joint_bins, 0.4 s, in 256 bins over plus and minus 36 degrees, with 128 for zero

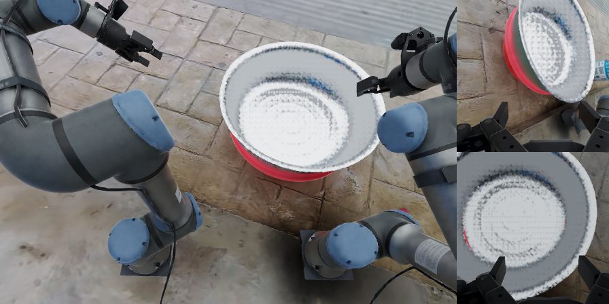R joints -72 -55 -112 -77 83 16, 374 -365 603, 45 1 -89, 0 -100 -1, 88. L joints -58 -96 -83 -117 51 60, 526 282 565, 4 -72 -69, -36 -66 66, 87. Camera -116 46 1137, 48 -1 -88, 2 -100 2

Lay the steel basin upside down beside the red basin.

128 128 128 128 128 128 255 102 47 181 63 91 169 254
